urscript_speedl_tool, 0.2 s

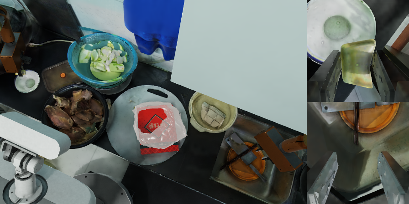R 442 976 87, -9 99 -6, 53 0 -85, 30. L -581 943 440, -16 92 -37, 14 -35 -93, 23. Camera 1074, 0 95 30, 100 0 0

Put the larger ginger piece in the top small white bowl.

speedl(in_tool([0.000, 0.000, 0.000, 0.00, 0.00, 0.00]), a=5) # right
rq_move(165) # right
speedl(in_tool([0.015, -0.094, 0.257, 0.00, 0.00, 0.00]), a=5) # left
rq_move(202) # left
